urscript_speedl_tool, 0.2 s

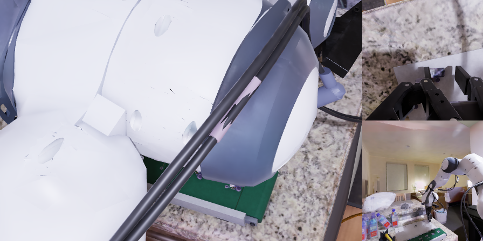R 66 836 572, 0 100 -3, -59 -2 -81, 39. Camera 863, -14 84 52, 99 16 0

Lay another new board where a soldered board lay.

speedl(in_tool([0.001, -0.002, 0.004, 0.00, 0.00, 0.00]), a=5)
rq_move(143)
